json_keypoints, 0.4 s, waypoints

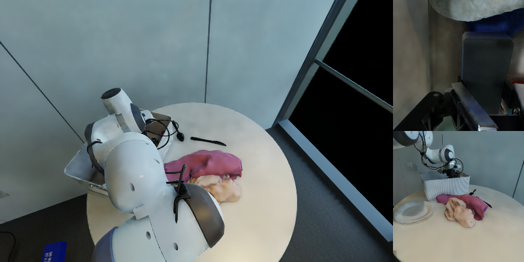R 679 1 40, -8 -14 -99, 65 74 -15, 48. Camera 159 3 768, 56 -28 -78, -44 -90 0
{"arm": {"points": [688.4, 17.5, 158.9, 656.7, -24.1, 45.6, 701.0, 26.5, 35.1]}}

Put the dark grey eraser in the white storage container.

{"arm": {"points": [677.4, 13.8, 161.6, 641.2, -33.4, 49.5, 695.1, 27.4, 36.7]}}
